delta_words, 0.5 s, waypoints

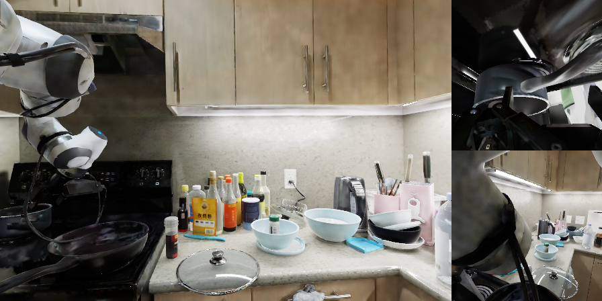R -658 192 790, -66 74 13, -27 -7 -96, 85. Camera 387, 0 1 100, 100 2 0

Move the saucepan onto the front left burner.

R left 48 down 2 away 12 tipaway 5 ccw 8 tipleft 2 close 1
